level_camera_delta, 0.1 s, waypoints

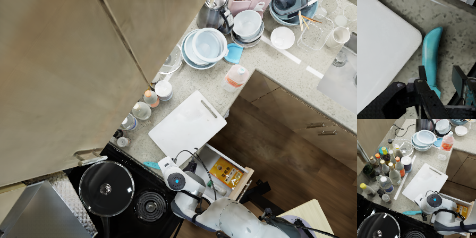R -46 1388 -156, -11 99 2, -22 0 -98, 37. Camera 1436, 0 100 8, 100 0 0

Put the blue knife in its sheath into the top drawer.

R484529510501500503499
